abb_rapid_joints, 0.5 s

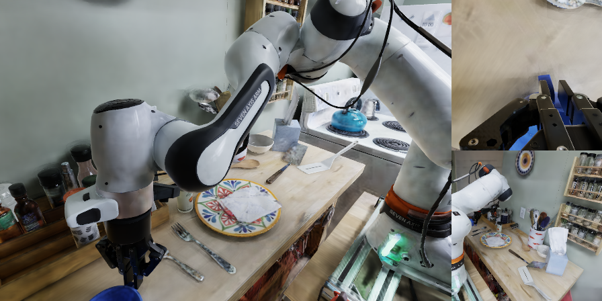R joints 7 53 57 -103 -48 132 -42, 336 563 41, -9 13 -99, -82 -57 0, 17. Camera 27 631 472, 63 -63 -45, -69 -72 4
MoveAbsJ [7.1,52.6,56.5,-103.4,-48.2,131.7,-42.3], vmax, fine, tool0;
g_MoveTo 17.1;

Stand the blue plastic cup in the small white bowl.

MoveAbsJ [0.1,45.6,61.8,-109.7,-44.1,131.2,-39.2], vmax, fine, tool0;
g_MoveTo 0.0;
